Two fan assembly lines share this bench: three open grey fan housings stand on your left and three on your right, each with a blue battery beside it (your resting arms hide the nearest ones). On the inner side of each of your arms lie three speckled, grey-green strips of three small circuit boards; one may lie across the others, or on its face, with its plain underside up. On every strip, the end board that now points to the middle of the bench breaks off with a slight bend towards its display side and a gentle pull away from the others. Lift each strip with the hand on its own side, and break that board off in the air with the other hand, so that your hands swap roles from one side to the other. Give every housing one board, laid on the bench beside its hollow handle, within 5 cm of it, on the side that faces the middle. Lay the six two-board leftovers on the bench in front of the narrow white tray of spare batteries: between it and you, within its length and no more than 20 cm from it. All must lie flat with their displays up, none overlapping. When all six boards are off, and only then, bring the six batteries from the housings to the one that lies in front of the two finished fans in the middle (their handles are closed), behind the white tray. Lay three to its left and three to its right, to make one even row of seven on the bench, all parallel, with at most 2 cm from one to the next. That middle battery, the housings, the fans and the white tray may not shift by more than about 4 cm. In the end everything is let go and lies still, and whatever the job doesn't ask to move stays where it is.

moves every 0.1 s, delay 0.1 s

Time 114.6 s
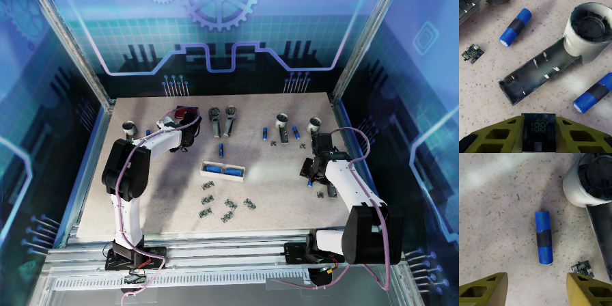C557 R580708357512594532592501461046 L436710399451573548571502570024

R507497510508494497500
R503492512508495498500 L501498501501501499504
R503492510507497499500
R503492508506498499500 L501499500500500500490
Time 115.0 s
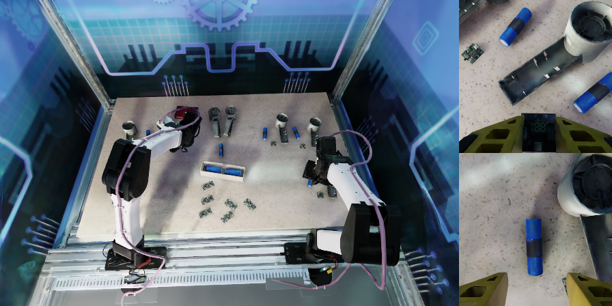C557 R582710358512593534594500465046 L436711399451573548571502571024

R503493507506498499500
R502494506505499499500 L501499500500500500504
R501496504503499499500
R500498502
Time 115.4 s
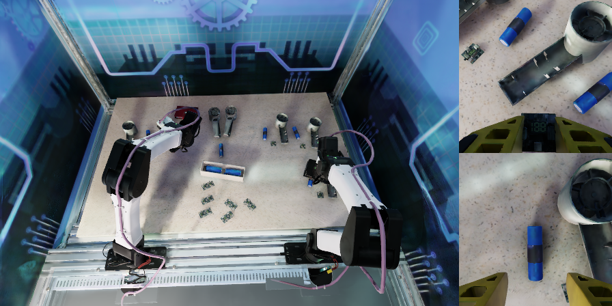C557 R582708360512591539594501467046 L436711399451573548571502571024

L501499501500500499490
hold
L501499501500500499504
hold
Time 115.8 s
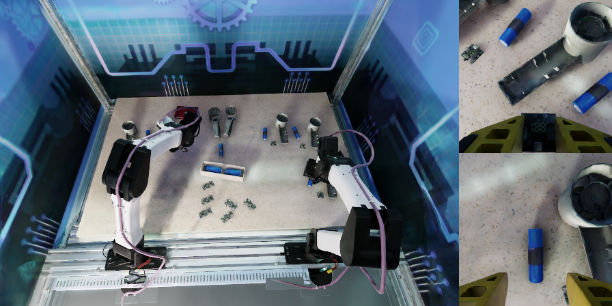C557 R582708360512591539594501467046 L436710399451573548571502571024

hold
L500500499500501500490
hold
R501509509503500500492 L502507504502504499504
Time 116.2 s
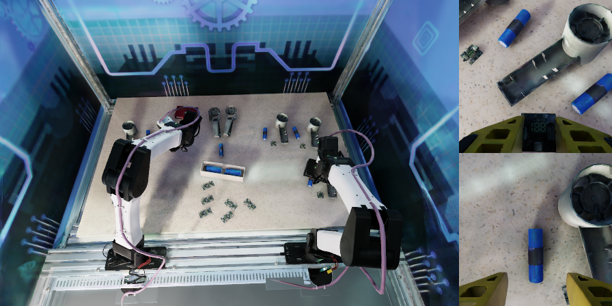C557 R582708360512591539594501467046 L436710399451573548571501571024

R503519517506500500492 L503514509504507498500
R503529516504500500495 L501524507503507498500
R503534512 L499530505502506499490
R502528508500500500500 L500530503502504499490
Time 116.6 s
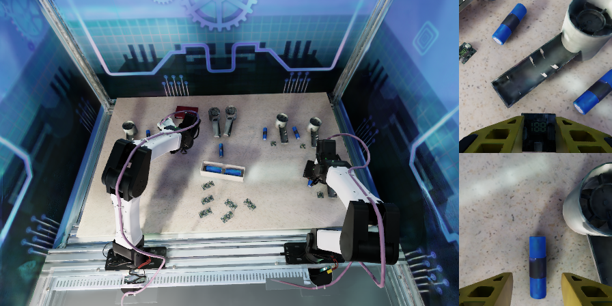C557 R583715362513590541594502467038 L435715400453572551573501568024

R502522505 L501533501500503499504
R502517504500500500500 L500531499
R502516501 L500527498498502500500
R501515500 L500519498
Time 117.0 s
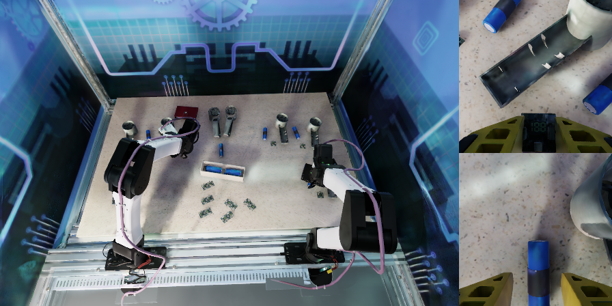C557 R583720362513590542595502467038 L435721400453572551574501567024

R501514499498500500500 L500514498499502500490
R501511499 L500512498
R501508498497500500500 L499511497499502500504
R501506498 L499511497
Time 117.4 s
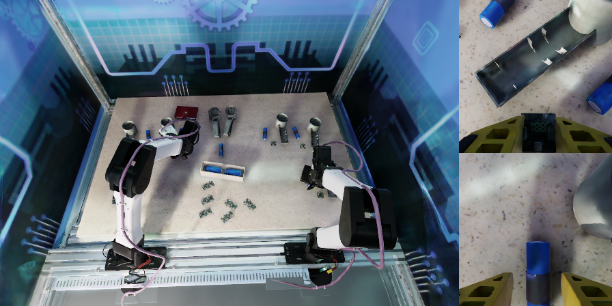C557 R583722362513590542595502467038 L435723400453572551574501567024

R501506498497500500500 L499511497
R501506498497500500495 L500508499499501500514
R501506498497500501495 L501505501499501500509
R501504498498500501493 L499496497498500501500
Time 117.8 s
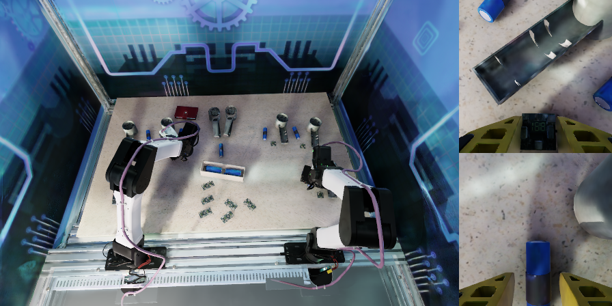C557 R583723362513591540595501467033 L435725399454573551575502566035

R501502499499500500495 L497487494496500501500
R500500500499500500492 L498475494495501501500
R499500500499500500494 L500463495495502501500
R499500500500500500484 L507455502495510498500
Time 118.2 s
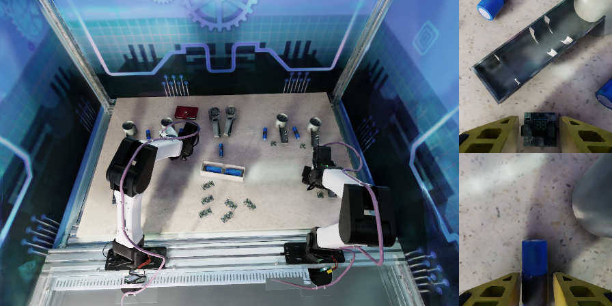C557 R583724362513591539594501467023 L435725398453574548576505565033

R500498501500500500486 L514447509495517495500
R499487490495500501493 L519452518493531492500
R498476479490501501493 L523460523489542491500
R494452486493502502493 L521473521485546492514
